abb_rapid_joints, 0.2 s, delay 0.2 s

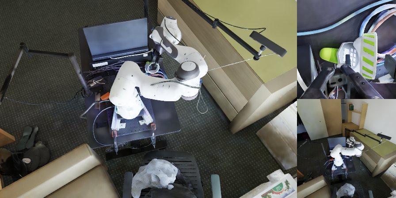R joints 62 78 79 -130 -66 92 -85, 229 312 65, -33 -28 -90, 5 -96 28, 58. Camera 0 -645 1473, 8 44 -90, 98 -19 0
MoveAbsJ [61.8,77.9,78.6,-129.7,-65.7,92.0,-84.7], vmax, fine, tool0;
g_MoveTo 58.2;

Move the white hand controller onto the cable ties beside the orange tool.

MoveAbsJ [61.8,77.5,78.6,-129.9,-65.7,92.0,-84.8], vmax, fine, tool0;
g_MoveTo 53.7;
